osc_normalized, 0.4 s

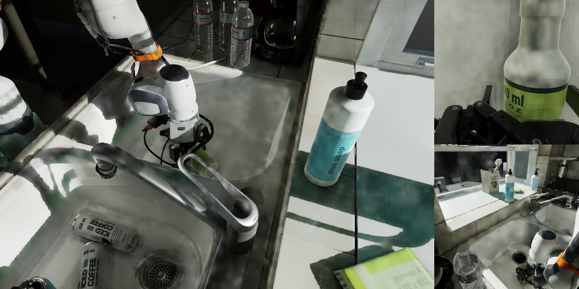R 464 192 -222, 5 8 -100, 47 88 10, 88. Camera 744 -413 515, -21 67 -71, 95 31 1

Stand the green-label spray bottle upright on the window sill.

[-0.001, 0.000, 0.003, 0.000, 0.004, -0.003, -0.88]
